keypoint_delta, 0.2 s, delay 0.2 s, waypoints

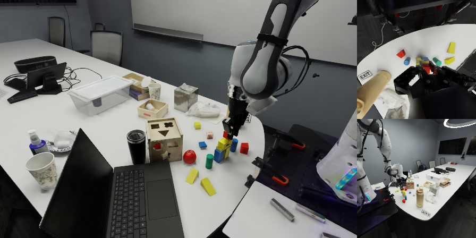R 225 461 617, 2 100 -3, -75 0 -66, 29. Camera 609, 1 54 84, 100 -2 0

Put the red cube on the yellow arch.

R495507505472500487517500525
